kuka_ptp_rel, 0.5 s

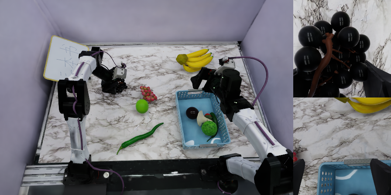R joints 10 66 46 -2 -3 20, 368 -221 210, 90 20 -38, 7 -94 -34, 89. L joints -4 131 110 -69 40 87, 433 190 57, -5 -63 -77, -100 5 3, 66. Camera -145 47 964, 49 -2 -87, -3 -100 0

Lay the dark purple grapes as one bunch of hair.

L: PTP_REL {A1 0.17, A2 0.06, A3 0.26, A4 -0.21, A5 0.00, A6 0.22}
L: GRIP(24.9)
